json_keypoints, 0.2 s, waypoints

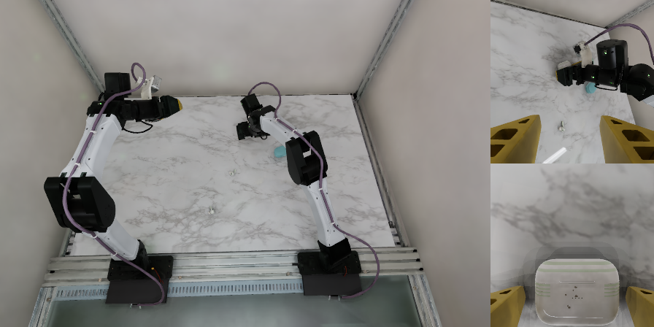R 528 -76 13, 40 8 -91, 19 -98 0, 82. L 439 182 273, 48 -71 -51, -28 -68 67, 45. Camera -147 -17 938, 50 -2 -87, -3 -100 1
{"right": {"points": [479.8, -85.3, 122.5, 518.5, -26.1, 13.0, 537.6, -126.2, 13.0]}, "left": {"points": [381.8, 266.8, 334.6, 430.2, 159.5, 294.7, 448.7, 203.7, 251.0]}}

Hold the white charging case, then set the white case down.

{"right": {"points": [480.8, -85.5, 123.4, 518.2, -26.7, 13.3, 537.7, -126.3, 13.5]}, "left": {"points": [381.5, 266.9, 334.4, 429.5, 159.0, 295.3, 448.6, 203.5, 251.0]}}
